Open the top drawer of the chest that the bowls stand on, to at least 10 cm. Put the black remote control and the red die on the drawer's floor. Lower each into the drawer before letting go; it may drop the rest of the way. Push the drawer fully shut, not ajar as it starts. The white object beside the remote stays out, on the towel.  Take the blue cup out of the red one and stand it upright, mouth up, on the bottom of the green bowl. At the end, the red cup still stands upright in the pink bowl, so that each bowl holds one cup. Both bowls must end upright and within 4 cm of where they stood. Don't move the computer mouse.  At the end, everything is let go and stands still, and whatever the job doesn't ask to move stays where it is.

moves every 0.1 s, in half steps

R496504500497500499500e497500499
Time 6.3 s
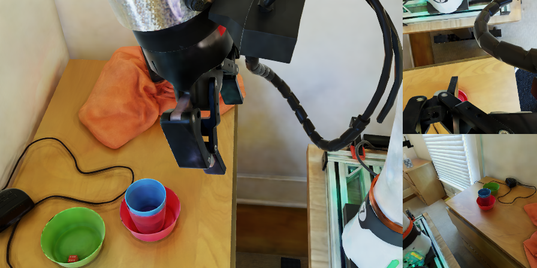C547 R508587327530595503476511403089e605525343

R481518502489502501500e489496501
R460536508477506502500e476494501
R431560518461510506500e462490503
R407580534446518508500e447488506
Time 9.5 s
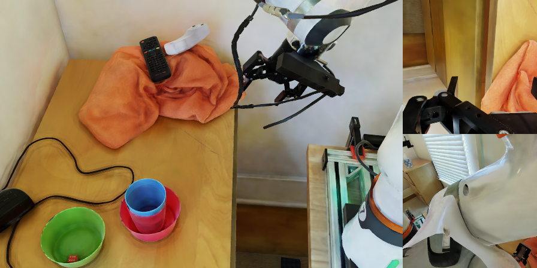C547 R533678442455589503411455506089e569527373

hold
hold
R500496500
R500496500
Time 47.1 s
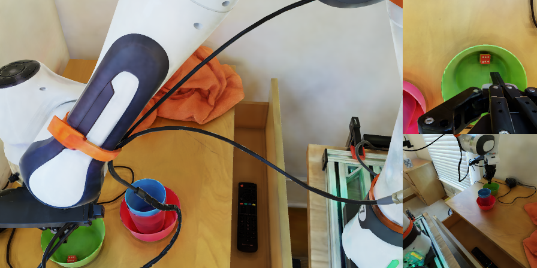C547 R439676350499599489400498493000e533539356

R573394549524462499500
R576410546524464499500
R563436534517476498500
R550454525513486498500
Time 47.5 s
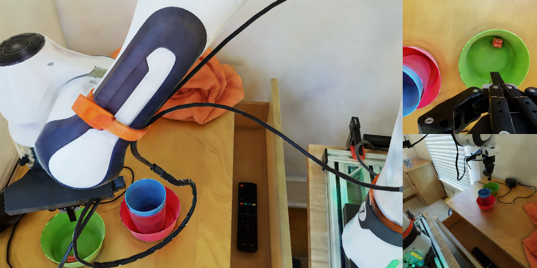C547 R444666354499600496403498477000e542533354

R540468518510494497500
R533476517508496498500
R528478516508498498500
R526476516508498498500
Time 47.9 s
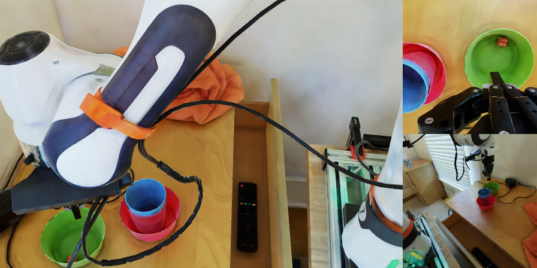C547 R446666355499600498403499475000e544532354

R522476514506500499500
R517480507
R510488502
R504496500
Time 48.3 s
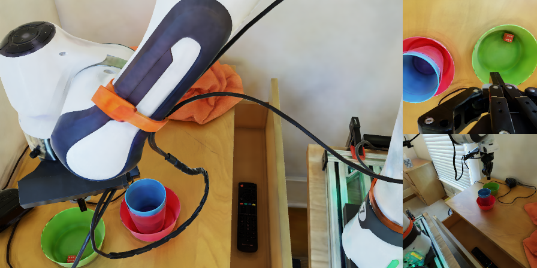C547 R449662356499600500403499474000e548530353

R499504498
R496506497
R495506498
R493506499
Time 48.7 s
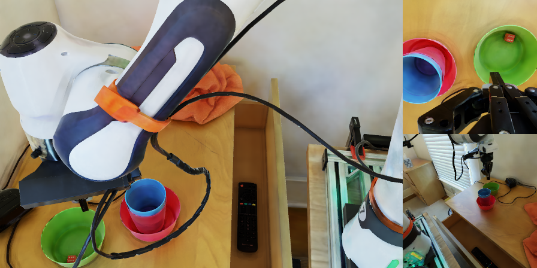C547 R449662356499600500403500475000e548530353

R493506499
R493506499
R493506499
R493504499
R491502500
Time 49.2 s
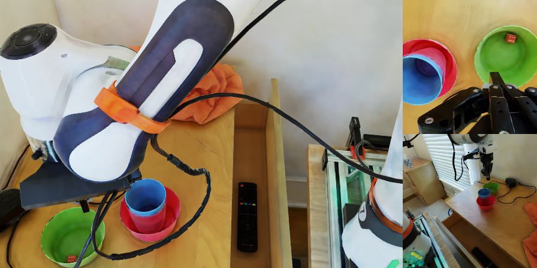C547 R450663356500600500403500476000e548530353

R491500500
R491498500
R494500501
hold
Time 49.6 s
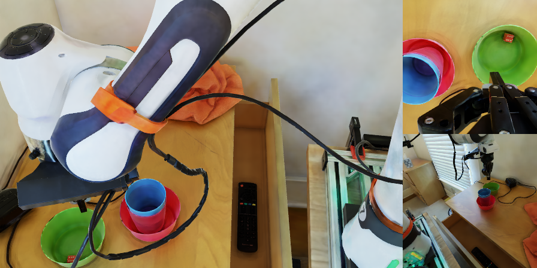C547 R449663356500600500403500476000e547530353

hold
hold
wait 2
R489514492495506498525
R478530482490514498525
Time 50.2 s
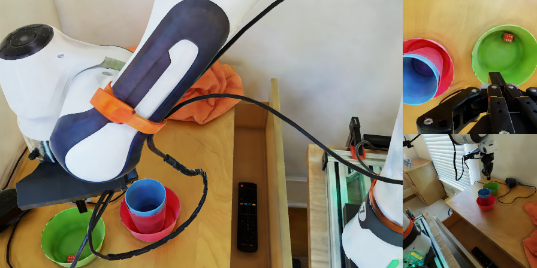C547 R448664356500600500403500476008e546531354

R463552469483524497522
R451568459479530497512
R454562460479526499500
R457564461481522498500
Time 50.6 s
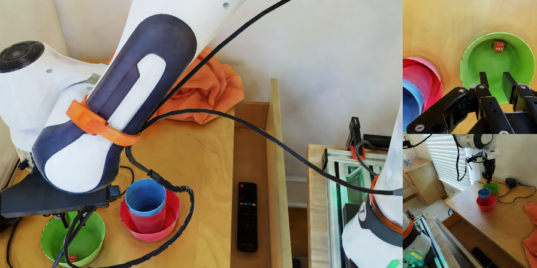C547 R443672352501600493401500488025e538536355

R462564463484520499500
R471566467487516500500
R480564472489512501500
R487552477491508500500
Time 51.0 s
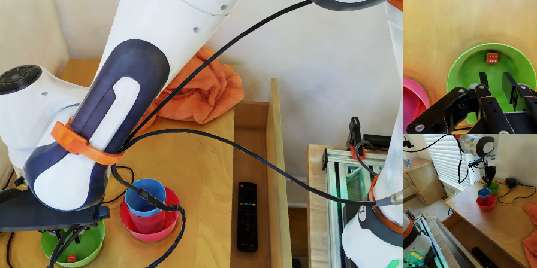C547 R440681350501599488400500493025e531541356

R490542480494506501500
R491532482496506500500
R492520484496504502500
R493518486496504502500
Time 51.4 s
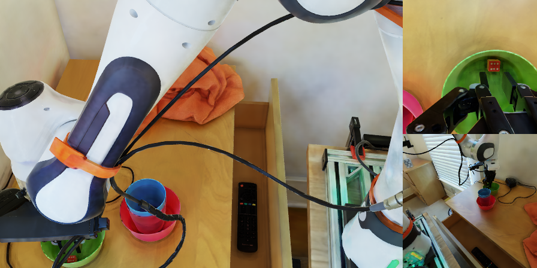C547 R440687348501599488400501494025e528544356

R494516487
R495516489496504502500
R496518491
R497518490
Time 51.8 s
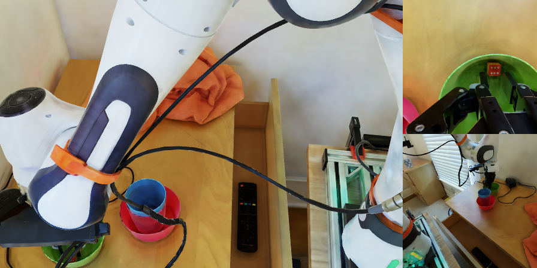C547 R440689348501599488400500494025e526545356

R497518490
R496512491
R496506491
R495502494
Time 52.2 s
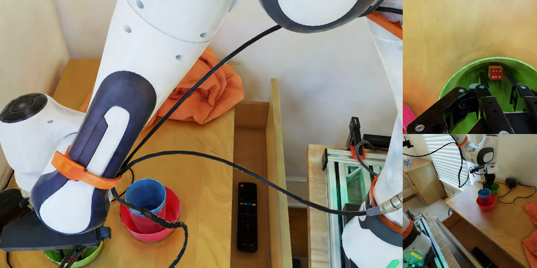C547 R440692347501599487400500494025e525546356

R497500493
R497498493
R497498493
R497498495
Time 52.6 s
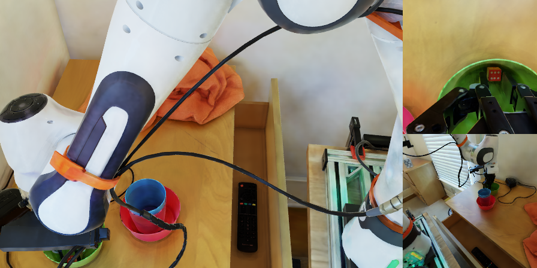C547 R439691347501599487400500495025e525547356

hold
hold
hold
hold
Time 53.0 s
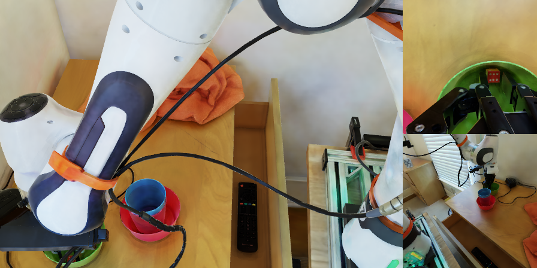C547 R439691346500599486400500497025e525547356

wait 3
R502500499500498500495
R501502497500498500495
R501502497500500500477
R501502497500500500480
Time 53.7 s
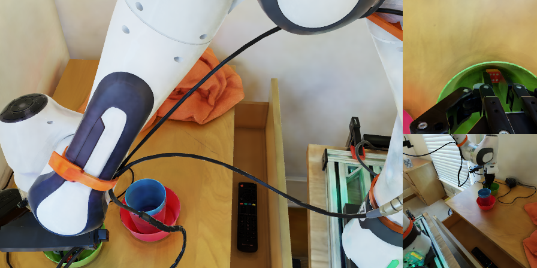C547 R439691346500599486400500496018e525547356

R502502499500500500483
R502502499500500500487
R502502499500500500487
R502502499500500500487
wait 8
R505488506
R508472512
R507444514
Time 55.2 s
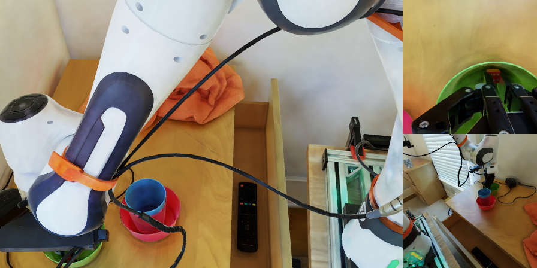C547 R439691346500599486400500496014e525547356

R505414515
R517386521504492498490
R531368527508482498490
R551370535515472499490
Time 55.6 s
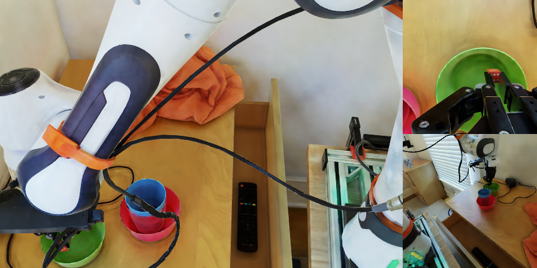C547 R437679349498599487400497492014e531541355

R567380545521464498490
R573402545523464498490
R569420542523468498490
R554446529516478497490
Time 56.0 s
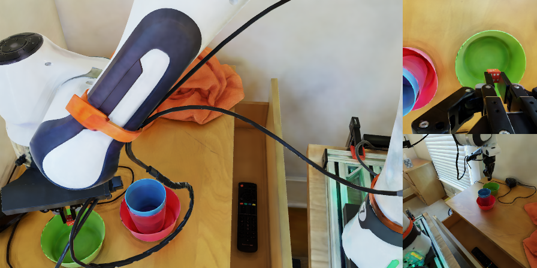C547 R442667353498600495403497478014e541534353

R542466522512486497490
R531480514507492497490
R524486513506496495490
R520488513506496495490
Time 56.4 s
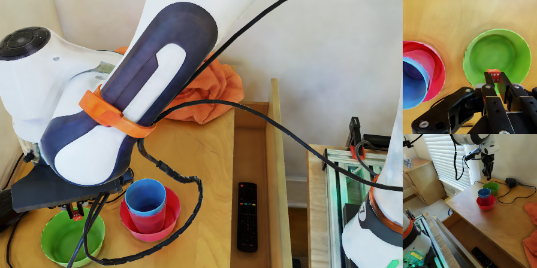C547 R446664354498600497404498473014e545531353

R517486512507496497490
R514486511505498497490
R510488506
R508492503
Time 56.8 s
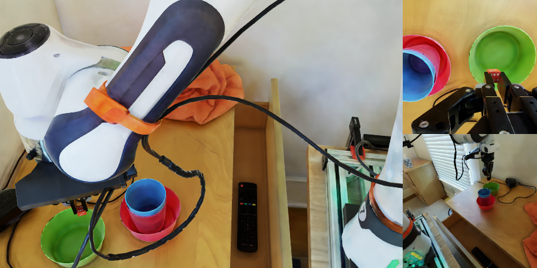C547 R447663356500600500404499471014e546531353

R503496501
hold
hold
R497504499
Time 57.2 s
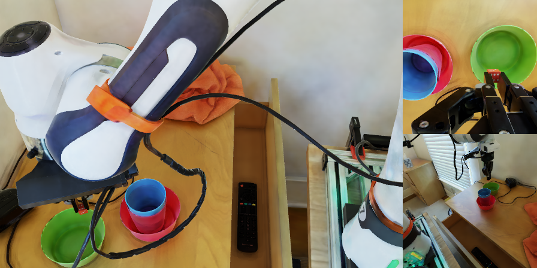C547 R448662356500600500404500472014e547530353

R497504499
R497504499
R497504499
R497502499
R497502499
R497502499
R514500515500492500490
R532498533500482500490
R552494552500472500490
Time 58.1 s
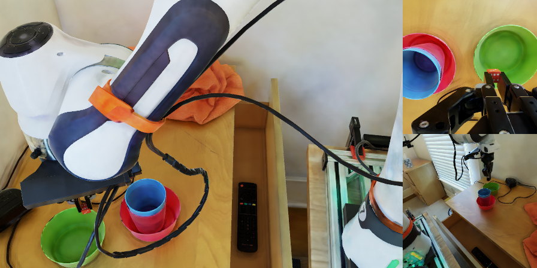C547 R450663358501600500405501469014e548530353

R568486567498466501490
R573480571499464503490
R576476570498462505490
R576476565496460506490
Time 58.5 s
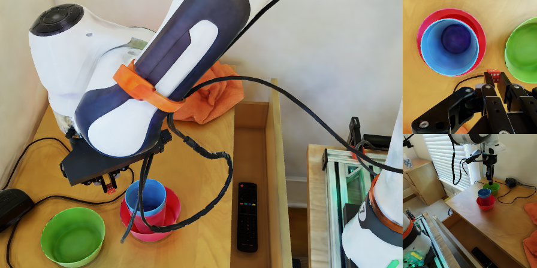C547 R460662368503600501412503453014e554528354

R575478563496460506490
R576480561496462506490
R574482562496462506490
R574482562495462507490
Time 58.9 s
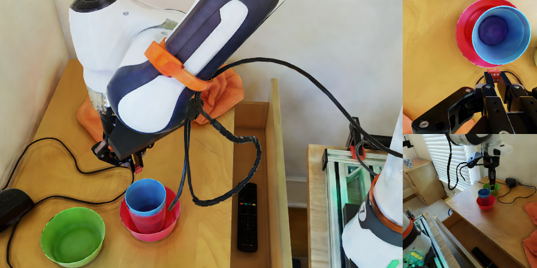C547 R471661379504600502422504438014e562525355

R554486543495472509490
R552488544495474509490
R554492547497472508490
R563494556497468508490
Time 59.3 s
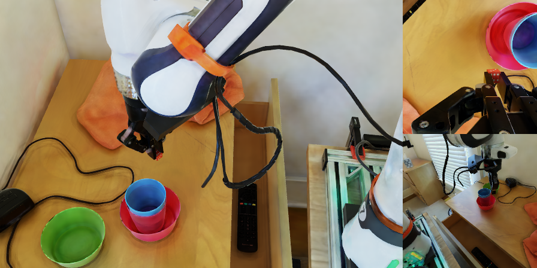C547 R479660386503600501431503428014e568524355

R550492547497476508490
R551494551497476508490
R552496552497474508490
R560500560499470507490
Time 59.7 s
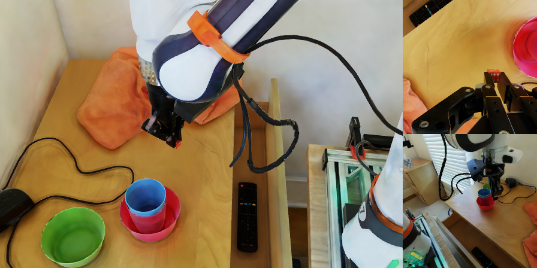C547 R488661394503600500440502420014e572523355

R546498549499476507490
R549502552499476507490
R551504555499474507490
R558506565501472506490
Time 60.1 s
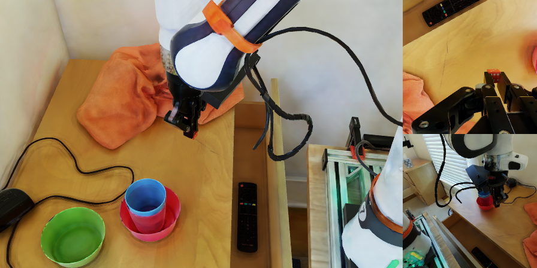C547 R496662401503600499449501414014e575523356

R547504555502478508490
R548506557502478508490
R551508560503476507490
R559512567503474505490
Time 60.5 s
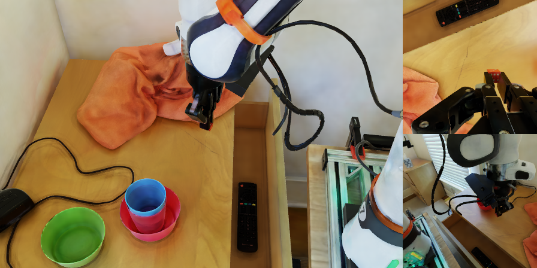C547 R504664409502600498457500409014e576523358

R548508557503480505490
R549512559503480505490
R548514563503478505490
R557520572504476505490
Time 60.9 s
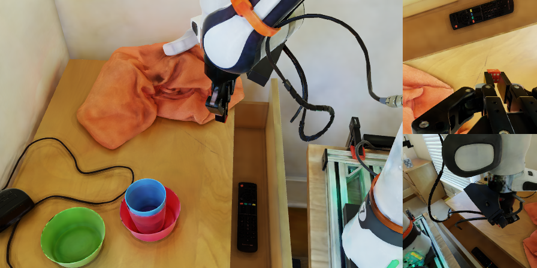C547 R512666416502600498466499406014e577523359

R546518562504480505490
R548520566504480505490
R550522567504478505490
R556526575504476505490
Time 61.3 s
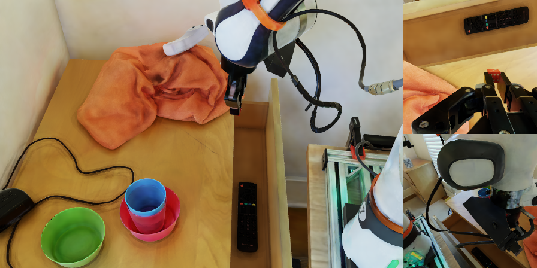C547 R520669424501600499474499403014e576523362

R546520562504480503490
R544526563502482504490
R543532566502480504490
R548540577503478505490
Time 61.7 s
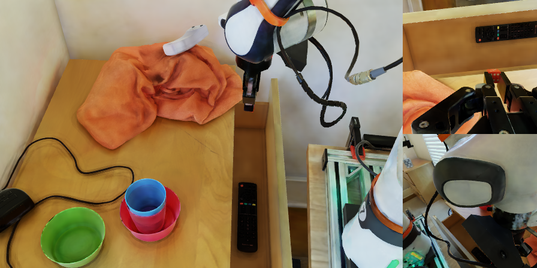C547 R528672431501600498483498401014e574524365

R538532568504484503490
R531550563504486503490
R522564558504488503490
R521580557501486502490
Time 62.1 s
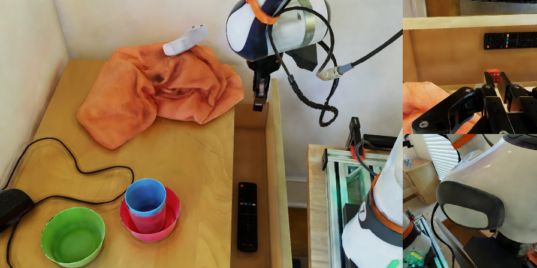C547 R534679436500600497489497401014e567526370

R516596550500490500490
R508606543502492499490
R500612536502494499490
R497588530
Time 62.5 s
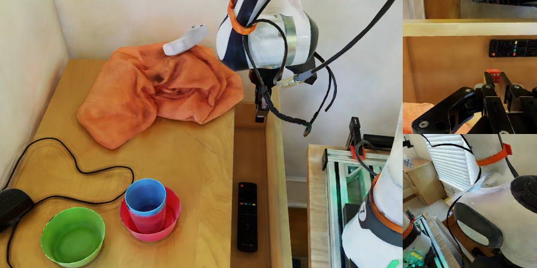C547 R536690439500600496492496400014e556532378

R496588529
R493590528501498502490
R491598527
R493578526
